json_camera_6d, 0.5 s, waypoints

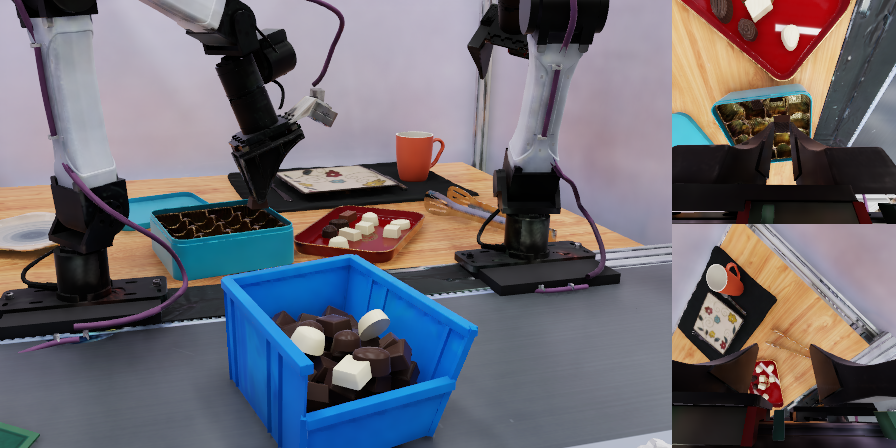R 303 -262 1218, 21 53 82, 83 35 -44, 84. L -112 -49 1045, 34 87 35, 33 24 -92, 25. Camera 354, 0 -96 -29
{"right": {"position": [0.303, -0.262, 1.218], "rotation": [0.517, -0.776, 0.362, 0.829, 0.348, -0.438], "gripper": 0.084}, "left": {"position": [-0.112, -0.049, 1.045], "rotation": [0.881, -0.427, 0.203, 0.326, 0.236, -0.916], "gripper": 0.025}}

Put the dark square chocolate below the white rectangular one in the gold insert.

{"right": {"position": [0.303, -0.262, 1.218], "rotation": [0.517, -0.776, 0.360, 0.829, 0.349, -0.437], "gripper": 0.084}, "left": {"position": [-0.137, -0.038, 1.047], "rotation": [0.842, -0.455, 0.288, 0.432, 0.252, -0.866], "gripper": 0.013}}
